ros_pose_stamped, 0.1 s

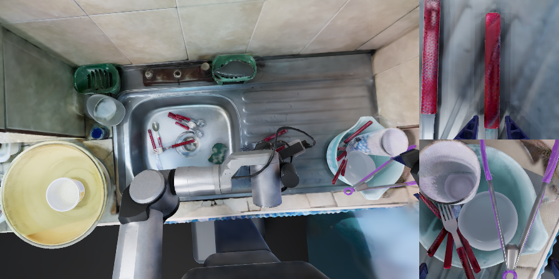R 230 -415 353, 14 -31 -94, -91 -42 0, 102. L 297 -142 129, 14 -36 -92, -92 -39 1, 24. Camera 331 70 871, 5 0 -100, -7 -100 0
right_pose: {position: {x: 0.2299, y: -0.4147, z: 0.3526}, orientation: {x: 0.831, y: -0.530, z: 0.144, w: 0.092}}
right_gripper: {position: 0.1021}
left_pose: {position: {x: 0.2968, y: -0.1419, z: 0.1294}, orientation: {x: 0.817, y: -0.541, z: 0.161, w: 0.115}}
left_gripper: {position: 0.0239}

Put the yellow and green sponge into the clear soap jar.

right_pose: {position: {x: 0.2298, y: -0.4147, z: 0.3525}, orientation: {x: 0.831, y: -0.530, z: 0.144, w: 0.092}}
right_gripper: {position: 0.1034}
left_pose: {position: {x: 0.3015, y: -0.1222, z: 0.1572}, orientation: {x: 0.833, y: -0.522, z: 0.150, w: 0.106}}
left_gripper: {position: 0.0358}
